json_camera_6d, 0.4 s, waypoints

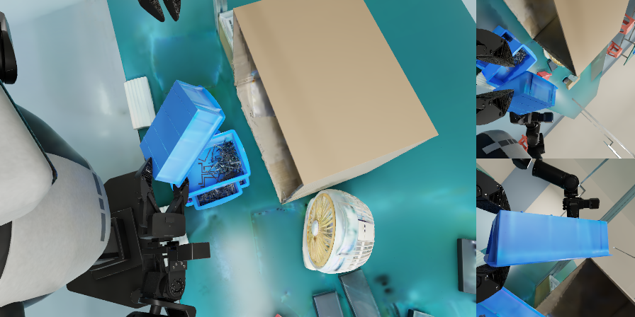R -165 9 678, -6 -95 30, 70 17 69, 62. L -147 -298 640, 43 90 9, -60 35 -72, 33. Camera 952, 0 -26 -96
{"right": {"position": [-0.165, 0.009, 0.678], "rotation": [0.713, -0.248, -0.656, 0.699, 0.174, 0.694], "gripper": 0.062}, "left": {"position": [-0.147, -0.298, 0.640], "rotation": [0.679, -0.254, -0.689, -0.597, 0.354, -0.719], "gripper": 0.033}}

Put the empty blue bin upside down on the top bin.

{"right": {"position": [-0.183, 0.034, 0.698], "rotation": [0.936, 0.027, -0.350, 0.331, 0.266, 0.905], "gripper": 0.022}, "left": {"position": [-0.146, -0.298, 0.640], "rotation": [0.679, -0.254, -0.689, -0.598, 0.354, -0.719], "gripper": 0.033}}
